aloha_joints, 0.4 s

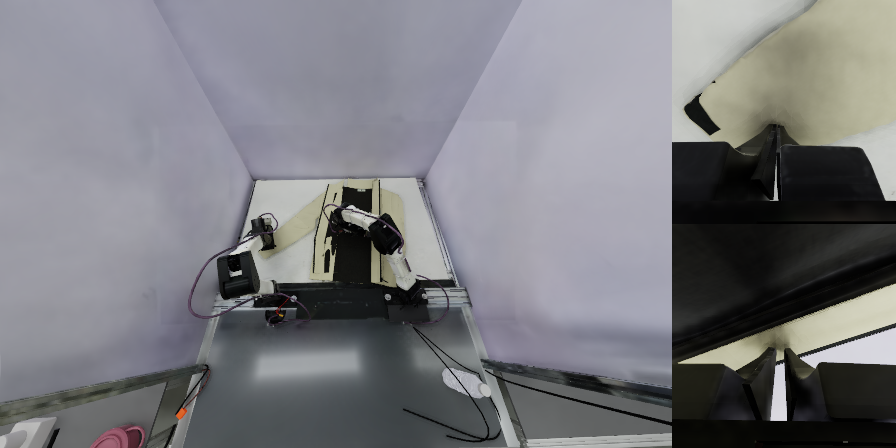R joints 41 132 103 -90 35 -16, 303 -179 87, 7 -68 -73, 90 -26 34, 8. L joints 12 81 37 -20 -1 1, 268 369 26, 43 12 -90, 21 -98 -3, 0. Camera -153 16 959, 51 0 -86, -1 -100 -1
[0.214, 1.415, 0.648, -0.343, -0.020, 0.019, 0.00, 0.714, 2.304, 1.801, -1.568, 0.603, -0.281, 0.09]

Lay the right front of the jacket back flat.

[0.211, 1.427, 0.635, -0.367, 0.005, 0.014, 0.00, 0.715, 2.285, 1.812, -1.548, 0.624, -0.281, 0.00]
